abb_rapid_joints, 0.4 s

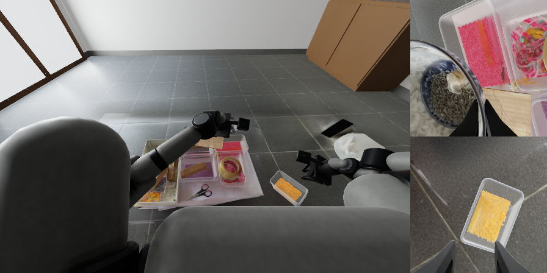R joints 20 117 -7 -126 42 7 -18, 378 -361 291, 28 24 -93, 87 -46 15, 33. L joints -20 26 -43 -121 -51 38 -72, 525 -29 397, 33 -36 -87, -89 18 -41, 4. Torso joints 131. Base. Camera 64 59 853, 69 1 -72, 1 -100 -1
T_ROB_R: MoveAbsJ [20.5,117.4,-7.4,-126.5,41.7,6.9,-18.4], vmax, fine, tool0;
T_ROB_R: g_MoveTo 33.1;
T_ROB_L: MoveAbsJ [-19.9,26.2,-43.5,-120.9,-51.0,37.7,-72.3], vmax, fine, tool0;
T_ROB_L: g_MoveTo 4.3;
Set_torso [131.1];
Set_base [0.0,0.0,0.0];

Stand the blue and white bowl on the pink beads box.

T_ROB_R: g_MoveTo 34.2;
T_ROB_L: MoveAbsJ [-20.2,11.3,-46.8,-101.4,-54.3,34.4,-65.5], vmax, fine, tool0;
T_ROB_L: g_MoveTo 0.0;
Set_base [0.0,0.0,-0.1];
